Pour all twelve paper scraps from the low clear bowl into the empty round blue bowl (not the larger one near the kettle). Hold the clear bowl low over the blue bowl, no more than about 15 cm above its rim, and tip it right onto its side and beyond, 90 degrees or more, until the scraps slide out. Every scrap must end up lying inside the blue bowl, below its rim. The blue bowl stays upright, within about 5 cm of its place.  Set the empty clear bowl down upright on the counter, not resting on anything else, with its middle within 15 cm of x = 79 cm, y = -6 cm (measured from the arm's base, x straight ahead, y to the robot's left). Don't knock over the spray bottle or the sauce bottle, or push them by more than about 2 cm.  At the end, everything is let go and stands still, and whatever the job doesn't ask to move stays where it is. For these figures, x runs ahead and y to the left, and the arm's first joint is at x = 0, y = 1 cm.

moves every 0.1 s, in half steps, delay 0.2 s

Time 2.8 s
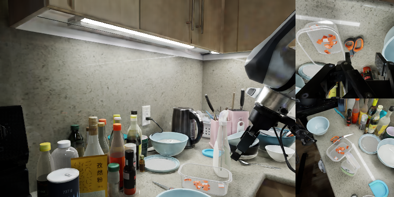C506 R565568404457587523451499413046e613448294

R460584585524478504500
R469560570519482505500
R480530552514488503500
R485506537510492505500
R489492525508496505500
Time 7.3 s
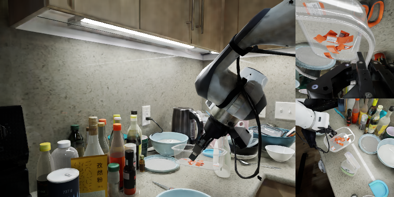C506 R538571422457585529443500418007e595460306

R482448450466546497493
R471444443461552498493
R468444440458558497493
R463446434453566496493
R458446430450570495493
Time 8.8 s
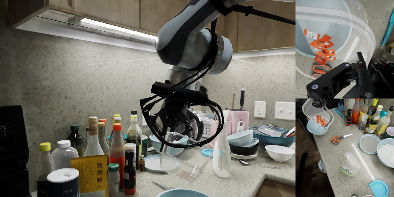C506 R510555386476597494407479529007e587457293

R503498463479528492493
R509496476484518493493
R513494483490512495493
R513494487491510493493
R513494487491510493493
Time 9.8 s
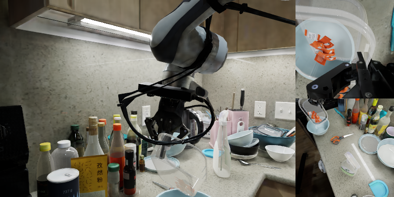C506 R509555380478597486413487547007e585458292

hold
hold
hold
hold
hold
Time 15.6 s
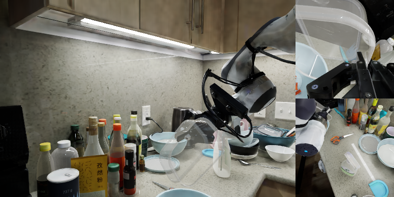C506 R523545399418540460443438555007e598468318

R526520555580460471493
R527526554580460471493
R531534551580458471493
R534540549580458471493
R536550548579458472493
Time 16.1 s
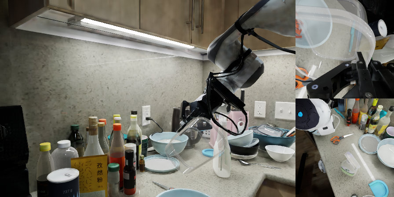C506 R526548409435571473426434506007e595466314

R540556544579460472493
R543568537579460472493
R547574532579458472493
R549582527579458472493
R549586524578458470493
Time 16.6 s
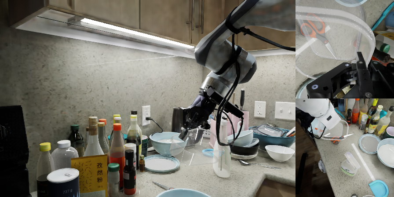C506 R531558420450587502420455460007e591464309

R551598523578458470493
R547606523577458473493
R541616526567462476493
R541624534558468477493
R535622539541476483493
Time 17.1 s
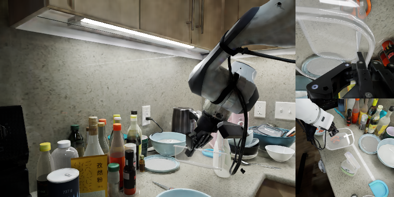C506 R538574424460586532427491432007e588465307

R526616543527482486493
R511592542516488492493
R500570542511492496493
R490546538508494498493
R487532533506494499493
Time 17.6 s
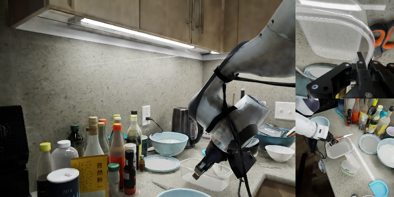C506 R544595426463583542433508426007e586472313

R487520529507494500493
R488512526507494500493
R491512524504496500493
R493512523504496500493
R493512523
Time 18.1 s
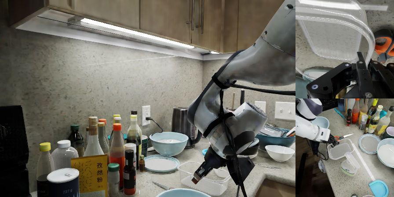C506 R543597428463582543434509426007e585475316

R492512521
R495510519
R497510514
R497508507
R498506501
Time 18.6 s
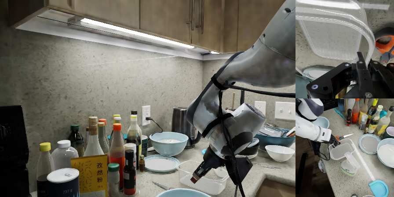C506 R543597431462581544435510425007e585476317

R500506496
R500506493
R500506493
R500506493
R500504493497500499539
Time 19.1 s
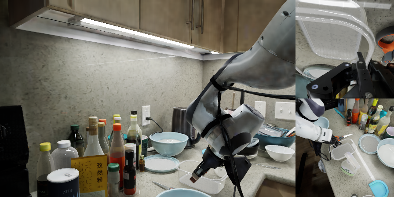C506 R542597431462581545435511425007e585477318

R500504493497500499539
R503498493497500499538
R504486495500500500529
R514456492500500500520
R523432484501500502511
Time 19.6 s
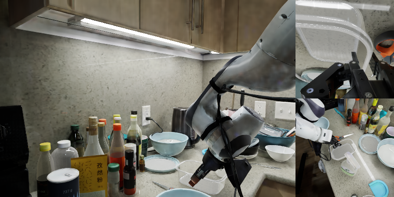C506 R542600430462582544435511424034e585477317

R556396462
R587368443
R621362423
R639366405
R634390401
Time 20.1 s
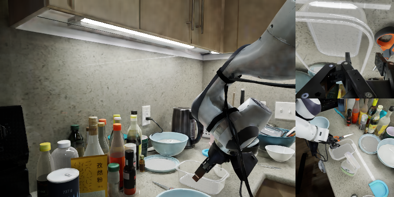C506 R550588428463581545434511426046e590469313

R620410405497494502500
R576440424497494502500
R539460444497492502500
R513476460497492502500
R502484473498492501500
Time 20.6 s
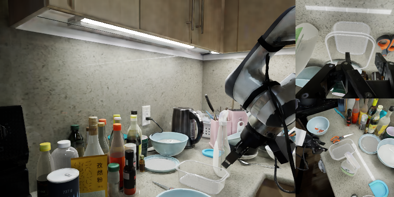C506 R570575417464581546433512427046e603454303

R500486481498494501500
R500484484498494501500
R499484487
R501484490
R501490495
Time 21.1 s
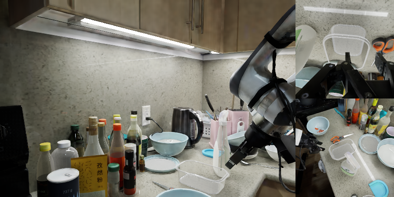C506 R570574414463582544435512424046e605452300

R501496497
hold
R499504503
R500504504
R500504504
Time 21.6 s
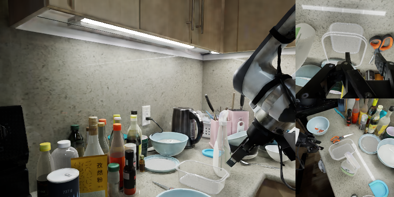C506 R570572413462582544435510425046e606451299

R501504506
R500504504
R500504504
R500504504
R500504504
R500504504
R500502504
R499500505
R499498505
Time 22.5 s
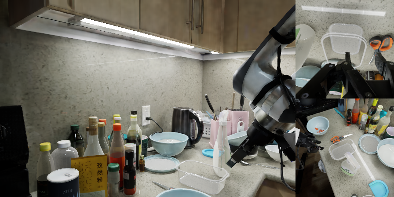C506 R571573413462582543435510425046e606451299

R499498505
R500500504
hold
hold
hold
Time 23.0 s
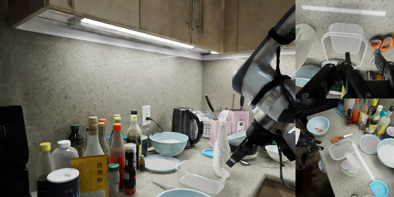C506 R570573414462582544435510425046e606451299

hold
hold
hold
hold
hold
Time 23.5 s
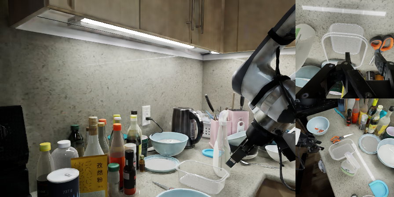C506 R570573414463582544435511425046e606451299

hold
hold
hold
hold
hold
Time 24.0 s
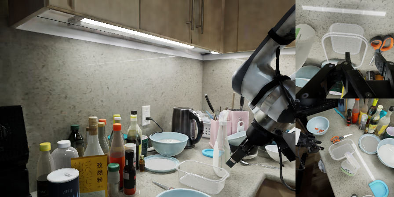C506 R570573414463582544435511425046e606451299

hold
hold
hold
hold
hold
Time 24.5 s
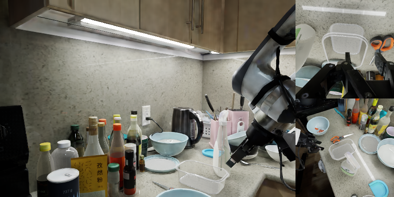C506 R571573414463582544435511425046e606451299

done
